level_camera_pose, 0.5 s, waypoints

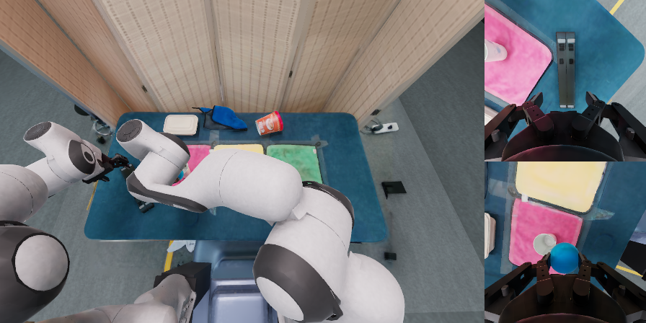R -288 691 258, -1 100 3, 28 3 -96, 48. L -551 719 268, 0 100 0, -80 0 -60, 85. Camera 875, -1 91 41, 100 1 0
R428673314499600503528503404048 L362680317500600500420500440085

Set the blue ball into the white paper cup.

R424678326500600499512499401025
